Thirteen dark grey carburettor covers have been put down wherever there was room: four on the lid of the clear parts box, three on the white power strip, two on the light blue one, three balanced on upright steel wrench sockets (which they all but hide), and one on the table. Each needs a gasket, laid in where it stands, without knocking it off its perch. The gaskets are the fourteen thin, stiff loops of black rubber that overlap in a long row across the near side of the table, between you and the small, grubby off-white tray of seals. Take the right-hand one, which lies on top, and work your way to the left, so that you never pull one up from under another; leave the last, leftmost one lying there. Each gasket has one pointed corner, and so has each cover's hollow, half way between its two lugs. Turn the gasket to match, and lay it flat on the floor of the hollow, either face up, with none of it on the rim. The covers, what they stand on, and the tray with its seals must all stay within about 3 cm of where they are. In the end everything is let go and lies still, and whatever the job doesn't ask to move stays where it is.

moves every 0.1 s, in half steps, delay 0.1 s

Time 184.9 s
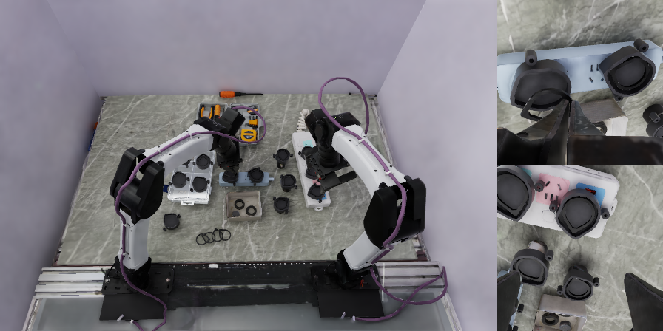C558 R556705364525597507533499406088 L492719382525593527597474501003

hold
L500504496
L499506497
L499506497
L499506497
L499506497
L499506497
L499506497
L499506497
L499506497
L498506499500500500498
L496506503503500499498
L496514503
L496522503
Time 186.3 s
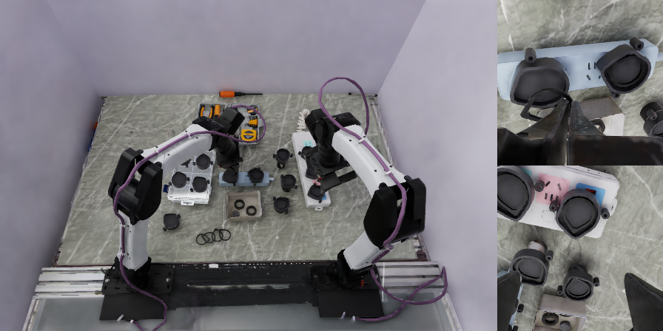C558 R556705364525597507533499406088 L492718382525593527596474501003

L495524502
L496524503
L498522504
L496524503
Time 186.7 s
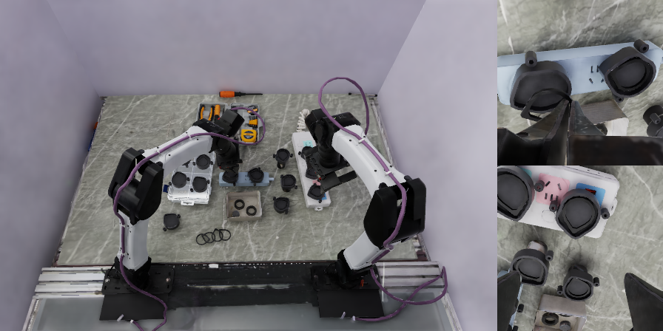C558 R556705364525597507533499406088 L492720382525593528596473501003

L495526502
L496524500
L495518502
L495516502
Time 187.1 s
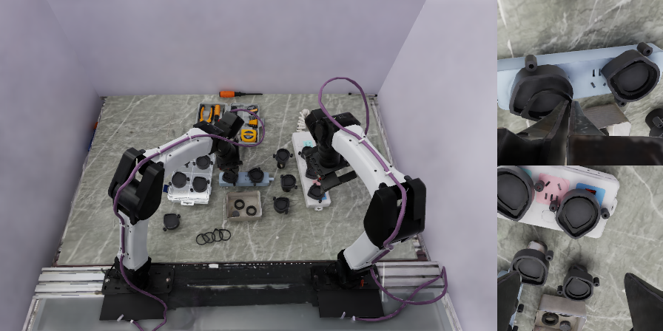C558 R556705364525597507533499406088 L492722382526593528596473501003

L496516500
L496514500
L494514499
L493512501
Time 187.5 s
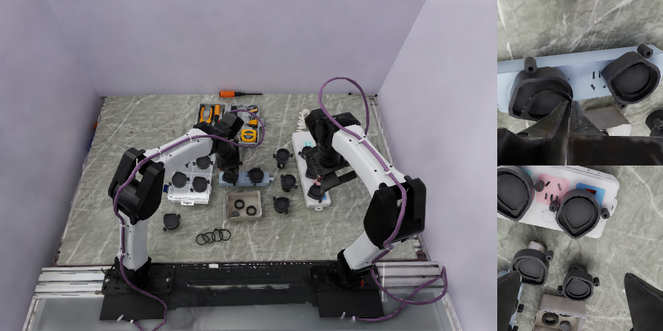C558 R556705364525597507533499406088 L492723382526593528596473501003

L494508503
L494502506
L495500504
L496500503
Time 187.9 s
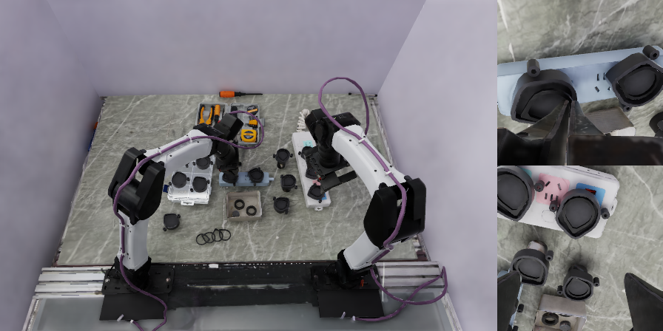C558 R556705364525597507533499406088 L492724382526592528596473500003

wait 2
L498502499501502503498
L499502497502504505498
L499502497502504505498
hold
L502500496
